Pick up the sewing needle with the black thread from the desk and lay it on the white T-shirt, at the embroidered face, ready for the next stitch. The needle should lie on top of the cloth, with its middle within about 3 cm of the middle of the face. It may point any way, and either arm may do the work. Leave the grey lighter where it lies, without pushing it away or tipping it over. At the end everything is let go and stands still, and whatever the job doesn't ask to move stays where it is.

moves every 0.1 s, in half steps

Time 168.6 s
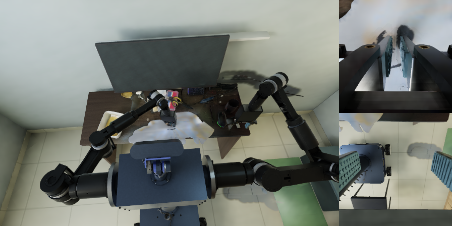C561 R592737358496600499600504505086 L502803398513598514598489485011

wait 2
L500492500
L500482500
L500464498
L500446500
L494434498500500500531
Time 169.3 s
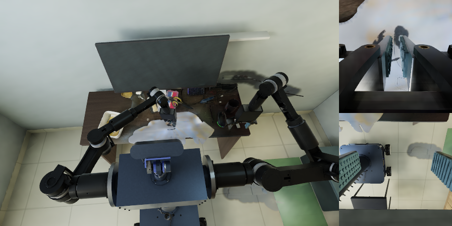C561 R592737358496600499600504505086 L502794398513598514598489485015

L490424493500500500531
L487432491500500500522
L485442487500500500505
L487460489
L490476493
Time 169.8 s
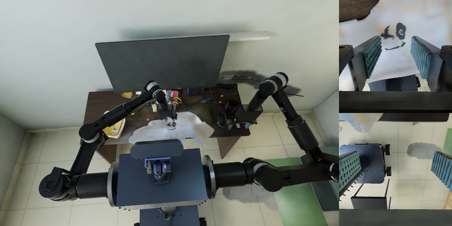C561 R592737358496600499600504505086 L499780395513598514598489485041

L496490496
hold
hold
hold
hold
L482496505500494500480
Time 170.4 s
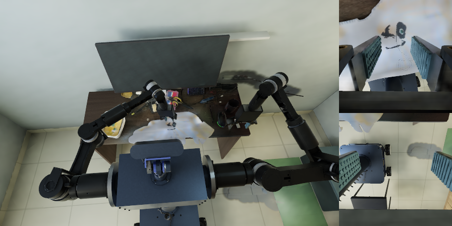C561 R592737358496600499600504505086 L498779394513598514598489486038

L467494508498486500480
L443492512496474500487
L423490515496466500500
L404486522494460500500
L392486525494456500500
